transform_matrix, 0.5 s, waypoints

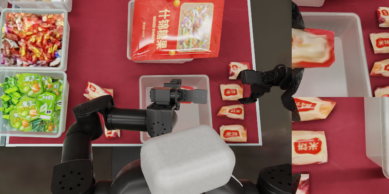R 368 -350 74, 0 31 -95, 100 0 0, 90. L 329 -70 162, 17 -32 -93, -98 6 -20, 67. Camera 151 67 1124, 17 0 -99, 0 -100 0
right matrix: 0.002 1.000 0.005 0.368 0.952 -0.003 0.308 -0.350 0.308 0.004 -0.952 0.074; gripper: 0.090
left matrix: -0.120 -0.978 0.168 0.329 -0.946 0.061 -0.318 -0.070 0.301 -0.197 -0.933 0.162; gripper: 0.067

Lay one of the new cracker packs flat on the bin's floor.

right matrix: 0.001 1.000 0.005 0.369 0.952 -0.002 0.305 -0.349 0.305 0.004 -0.952 0.074
left matrix: -0.048 -0.981 0.189 0.334 -0.952 -0.013 -0.307 -0.100 0.304 -0.195 -0.933 0.152; gripper: 0.061
